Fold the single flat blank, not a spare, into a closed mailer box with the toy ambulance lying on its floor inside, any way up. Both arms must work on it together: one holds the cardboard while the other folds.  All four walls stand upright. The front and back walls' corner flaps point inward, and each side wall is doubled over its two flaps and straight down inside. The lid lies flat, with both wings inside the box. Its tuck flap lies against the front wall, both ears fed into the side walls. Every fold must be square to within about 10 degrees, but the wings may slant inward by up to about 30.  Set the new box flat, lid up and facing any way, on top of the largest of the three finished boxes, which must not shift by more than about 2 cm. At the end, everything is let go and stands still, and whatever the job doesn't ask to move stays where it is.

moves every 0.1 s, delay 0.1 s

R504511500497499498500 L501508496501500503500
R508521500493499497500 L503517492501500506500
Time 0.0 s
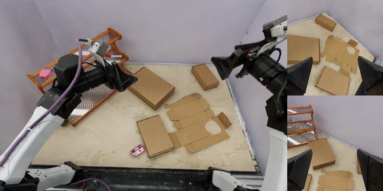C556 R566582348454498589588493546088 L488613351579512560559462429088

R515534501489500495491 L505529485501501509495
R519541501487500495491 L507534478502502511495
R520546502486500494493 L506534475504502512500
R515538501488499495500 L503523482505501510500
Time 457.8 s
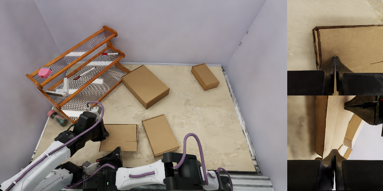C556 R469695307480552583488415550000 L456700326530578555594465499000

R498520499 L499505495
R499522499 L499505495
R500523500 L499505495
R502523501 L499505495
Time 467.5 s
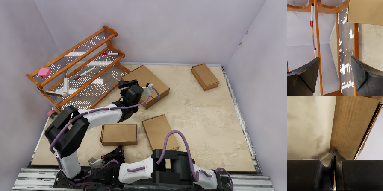C556 R470710315479552583488415551000 L476676388486529595526593475060

L488483545511490516500
L490483537510491513500
L493484530509493511500
L494484524508493508500
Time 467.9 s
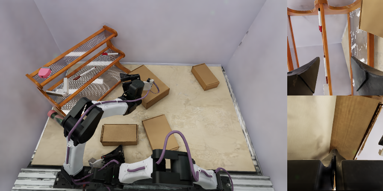C556 R470710315479552583488415551000 L475677401477520595511598483060

L493485521507494506500
L493487518507494504500
L493489515506494503500
L493490514506494503500
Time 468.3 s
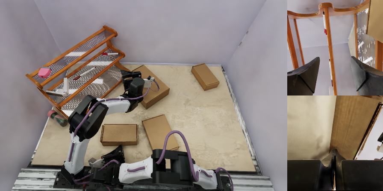C556 R470710315479552583488415551000 L475677405474515595505599486060

L494491511505495502500
L494492511504495501500
L494493511504496500500
L494492510504496499500
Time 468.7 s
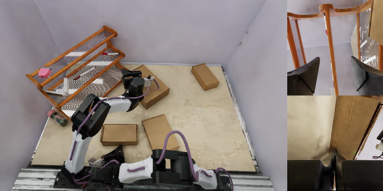C556 R470710315479552583488415551000 L475677408472512595501599488060

L494493508504496499500
L495493506503496499500
L496492505504496499500
L496492504504497499500
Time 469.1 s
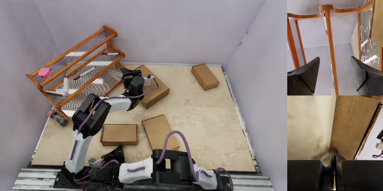C556 R470710315479552583488415551000 L474677410471512595500599488060

L496493504503497499500
L496494504503497499500
L496495503502497499500
L497497501
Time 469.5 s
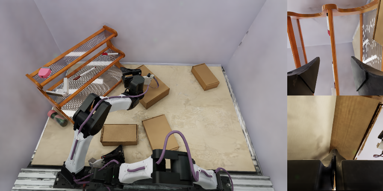C556 R470710315479552583488415551000 L474676410470510595501599490060

hold
hold
L501502500
L501502500
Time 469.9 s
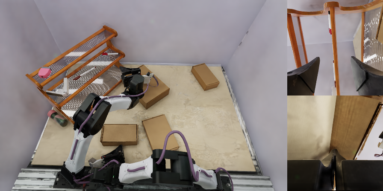C556 R470710315479552583488415551000 L473675411467509594502600491060

L501501500
L501501500
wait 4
L500501503500501500500
L498501507
L494500516502502501492
L489499524503502501492
L486498529503502501487
L485498530503502501493
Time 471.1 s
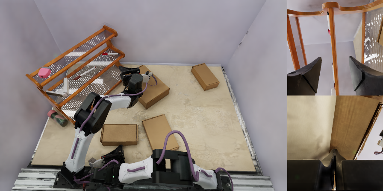C556 R470710315479552583488415551000 L470676415466508594501600492052

L488496529504503501490
L490495527504503501494
L491496522503503501500
L491496518502503500500
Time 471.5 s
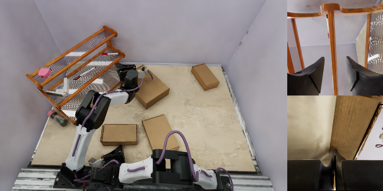C556 R470710315479552583488415551000 L465677422465506594501600494041

L492495514502503500500
L493494512502503500500
L497495509501503500500
L499496507501503500500
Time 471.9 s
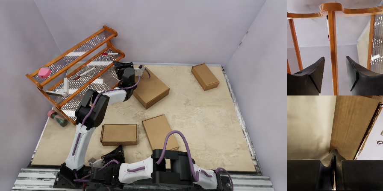C556 R470710315479552583488415551000 L462677426465505594500600495041

L502497505501503500488
L503497504501503500488
L503497503501503500473
L502497503501502500482
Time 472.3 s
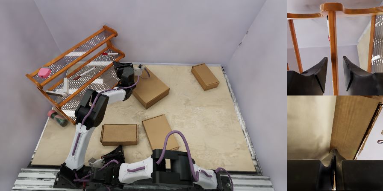C556 R470710315479552583488415551000 L461676427466504594500600495027

L502497503501502500487
L501500502
hold
hold
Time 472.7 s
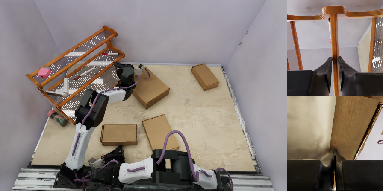C556 R470710315479552583488415551000 L462676428467504594500600496011

L499500500500500500490
L500500500500500500490
L500500500500499500491
L500500500500499500491
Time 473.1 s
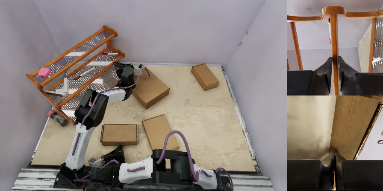C556 R470710315479552583488415551000 L462676428468504595500600496011

L499500500500499500491
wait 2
L500500499
hold
L501499498
L503500497500501500491
L504500496
L505500494
L506500493500502500491
L508500491
L507500490
L507500489500503500491
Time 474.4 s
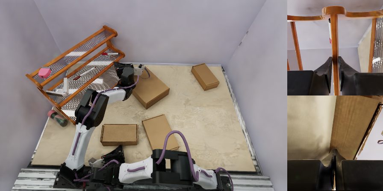C556 R470711315479552583488415551000 L462676428468503595501600497011

L509500488499503500491
L510500487498503501491
L511500486498503501491
L512500485497503501491
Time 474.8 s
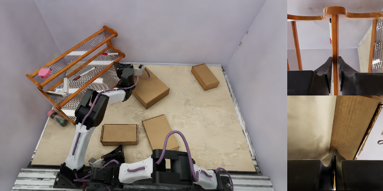C556 R470711315479552583488415551000 L462676428469502595501600499011

L513500484497503501491
L513500483497503501491
L513500483497503501491
L513500484497503501491
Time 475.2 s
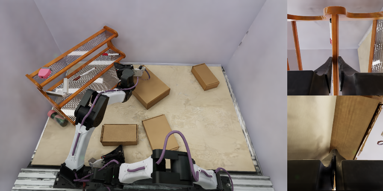C556 R470711315479552583488415551000 L462676426470501595501600499011

L513500486497502501491
L512500487496502501491
L512501487496502501491
L512500487496502501491
L512500487496502501491
L512500487496502501491
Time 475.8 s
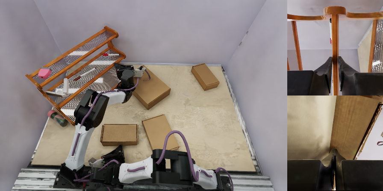C556 R470711315479552583488415551000 L463676425471501596501600499011

L510500489497502501491
L507500493
L504500497
hold
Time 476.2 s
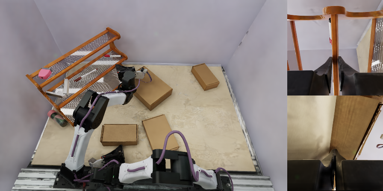C556 R470711315479552583488415551000 L465676422472503596501600497011

hold
hold
L501500500499500501508
hold
hold
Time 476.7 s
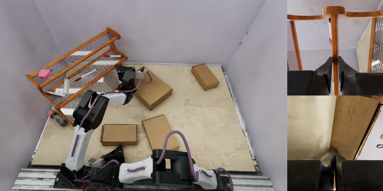C556 R470711315479552583488415551000 L465676422472504596501600496011

hold
hold
L500500501501500499515
L500500501501500499515
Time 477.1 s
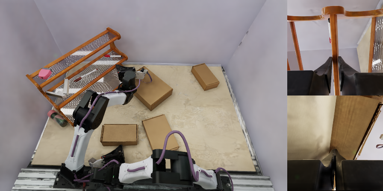C556 R470711315479552583488415551000 L465676422472504596500600495011

L499499501501500499512
L493497503503499498500
L489496504503498498500
L490497504503498498500
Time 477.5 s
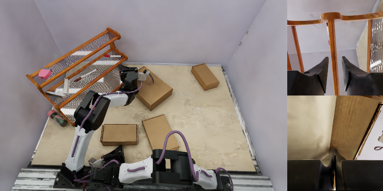C556 R470711315479552583488415551000 L469677421474506597498600493025

L490496504503498498500
L493497503503499498511
L496498502502500498511
L501499500502500499509
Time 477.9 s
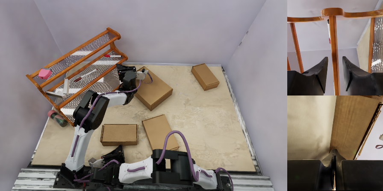C556 R470711315479552583488415551000 L466676422473505596499600495032

L504500499
L509500493
L515501489
L522501483
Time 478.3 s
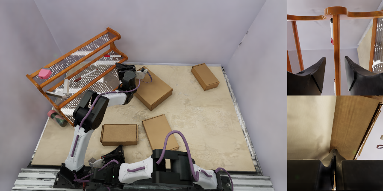C556 R470711315479552583488415551000 L466675422472503596501600497036

L527501478
L532501475498500500500
L531499474
L526498474497501496500
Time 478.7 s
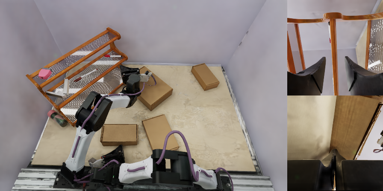C556 R470711315479552583488415551000 L473676417474504596500600496036

L520500473494502492500
L514499471490505486493
L511496470488507482493
L510496470487510479489
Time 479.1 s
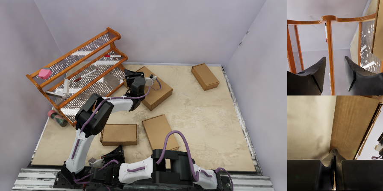C556 R470711315479552583488415551000 L478677410477510597506599491033

L512500470485512478494
L514508469483513478491
L516514468482514478494
L516516467481514479491
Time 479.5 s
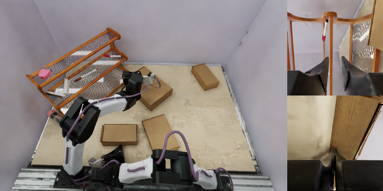C556 R470711315479552583488415551000 L479672403489522597526595481022

L516515466481514479494
L516513466482514478492
L514511465482514478495
L514511465482514478494
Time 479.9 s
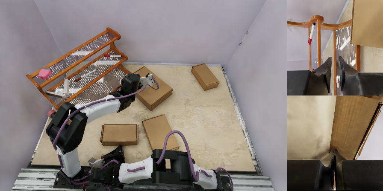C556 R470711315479552583488415551000 L482672395508536593541584464011

L511511466481513478500
L509515466480511479493
L509519466478509481500
L514526466475506483500
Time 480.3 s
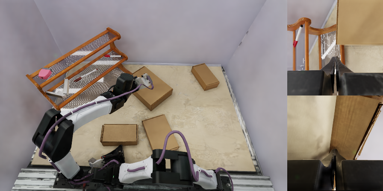C556 R470711315479552583488415551000 L484671388525544586552569449000

L517530467472503485500
L520532468470502486500
L522527471471501486500
L524526473471500486500
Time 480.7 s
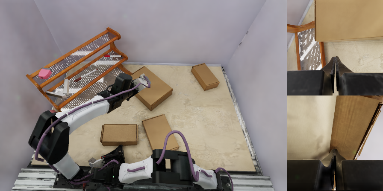C556 R470711315479552583488415551000 L487677381535557574559549435000

L524532472470500487500
L523536471468501488500
L523535470469501488500
L522531475472501488500
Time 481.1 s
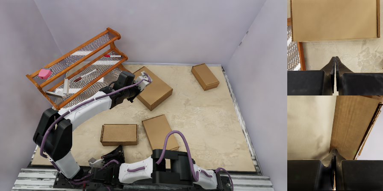C556 R470711315479552583488415551000 L493682376543567560564525427000

L520529479476500489500
L515530487482500493500
L512532493488500496500
L509532497492501498500
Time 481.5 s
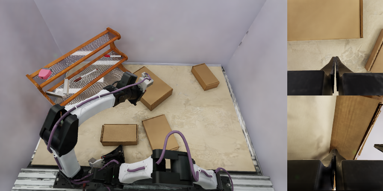C556 R470711315479552583488415551000 L498689372549573548565506424000

L508530500495501499500
L507527499496501499500
L505527497496501500500
L503527495496501500500
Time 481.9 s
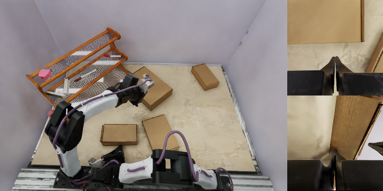C556 R470711315479552583488415551000 L500694373550573546565503424000

L503525495496501500500
L503524494495501501500
L503524494495501501500
L502523493495501501500
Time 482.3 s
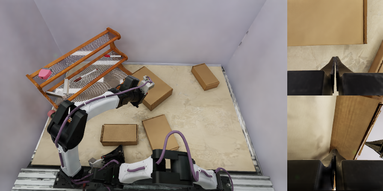C556 R470711315479552583488415551000 L500697374550573547565503424000

L502522492495501501500
L501520491495501501500
L501518492495501501500
L501517491495501501500
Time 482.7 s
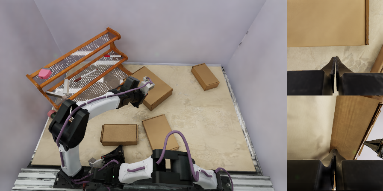C556 R470711315479552583488415551000 L500699374550573547566503425000

L501517491495501502500
L501517491494501502500
L500517491494501502500
L500516491495501502500
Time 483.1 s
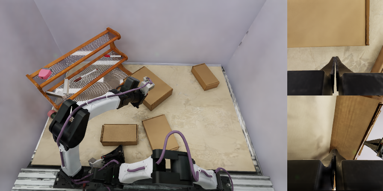C556 R470711315479552583488415551000 L500700374550573546566503425000

L500510492496501501500
L500504494497501500500
L500501496
L500501497
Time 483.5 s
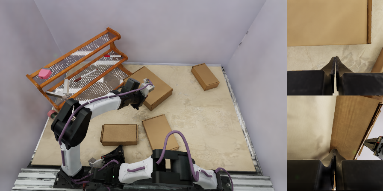C556 R470711315479552583488415551000 L500703373549575544565501424000

hold
hold
hold
hold
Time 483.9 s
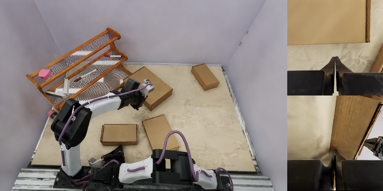C556 R470711315479552583488415551000 L500704372550576542565500424000

hold
L501499502
L502500503
L505500506
L508500509
L512499512
L514495515
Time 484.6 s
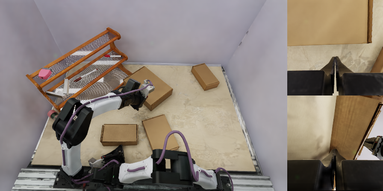C556 R470711315479552583488415551000 L500705372549577542565500424000

L515493513
L515492511
L514493507
L513494506
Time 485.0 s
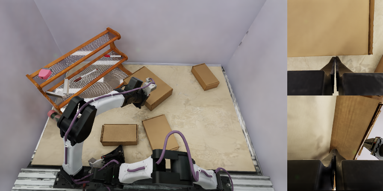C556 R470711315479552583488415551000 L503705375549576541565499424000

L512494505
L512494505
L512493506
L513493507503499500500
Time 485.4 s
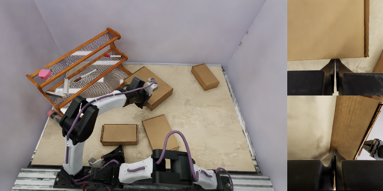C556 R470711315479552583488415551000 L506706375550577540565498424000

L511493508503499501500
L510493508504499501500
L507493507504499501500
L505493507503499500500
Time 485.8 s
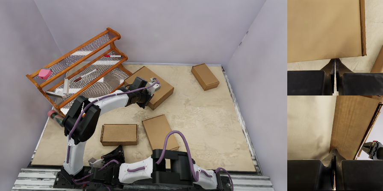C556 R470711315479552583488415551000 L508706375550577540564498423000

L504493507503499500500
L503493507503499500500
L503493508504498500500
L503493508504498500500
L503493507503499500500
L503494506
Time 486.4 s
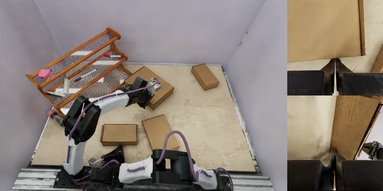C556 R470711315479552583488415551000 L509705375550577540564499423000

L502496504
hold
hold
hold
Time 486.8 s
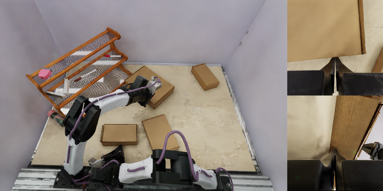C556 R470711315479552583488415551000 L510704377550576542565500424000

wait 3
L498500497
L495498495
L489496489
L483493484
L475487478
L472474479503500499500
